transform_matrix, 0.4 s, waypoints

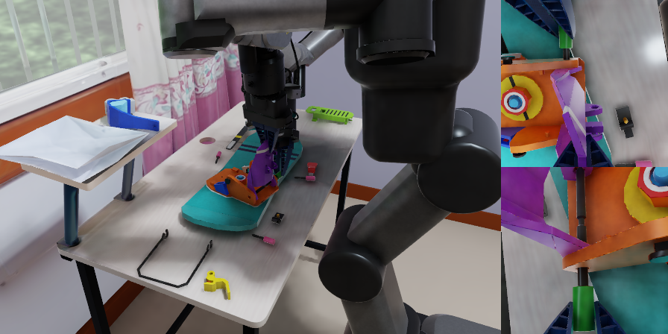R 247 -82 43, -26 65 -72, 83 -23 -51, 15. L 247 9 158, -3 -17 -99, -97 24 -1, 5. Camera -64 816 601, 35 -79 -50, -91 -41 0
right matrix: 0.496 0.830 -0.257 0.247 0.725 -0.232 0.649 -0.082 0.479 -0.508 -0.716 0.043; gripper: 0.015
left matrix: -0.233 -0.972 -0.033 0.247 -0.958 0.235 -0.166 0.009 0.169 -0.007 -0.986 0.158; gripper: 0.005

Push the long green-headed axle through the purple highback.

right matrix: 0.495 0.830 -0.257 0.250 0.724 -0.231 0.649 -0.075 0.479 -0.508 -0.716 0.043; gripper: 0.000
left matrix: -0.233 -0.972 -0.033 0.247 -0.958 0.235 -0.167 0.009 0.170 -0.008 -0.985 0.159; gripper: 0.002
